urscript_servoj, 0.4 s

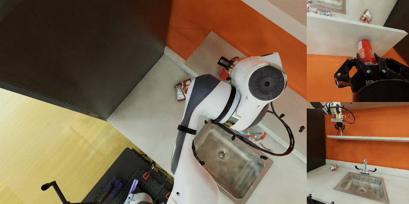R joints -5 17 19 -69 -6 113 0, 736 138 576, 46 11 -88, -19 98 2, 58. Camera 353 209 1233, 14 11 -98, 64 -77 1
servoj([-0.0833, 0.2971, 0.3371, -1.1959, -0.1020, 1.9803, 0.0040])
rq_move(88)

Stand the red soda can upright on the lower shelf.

servoj([-0.0815, 0.2767, 0.3390, -1.2452, -0.1059, 2.0243, 0.0082])
rq_move(205)
